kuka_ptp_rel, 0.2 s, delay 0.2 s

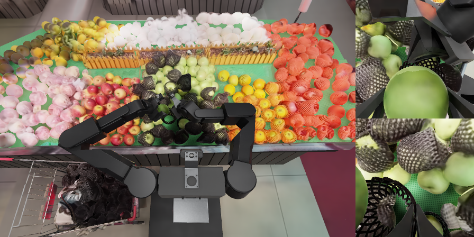R joints -81 15 80 -112 -77 -49 64, 425 83 141, 40 48 -78, 73 -68 -5, 3. L joints 103 -62 -93 121 99 -2 -50, 387 143 204, 34 -61 -72, -88 -48 -1, 70. Camera -136 45 1121, 46 1 -89, 0 -100 -1

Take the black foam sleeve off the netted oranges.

R: GRIP(0.0)
L: PTP_REL {A1 -0.39, A2 0.46, A3 -0.24, A4 0.42, A5 -0.34, A6 0.77, A7 0.47}
L: GRIP(62.1)
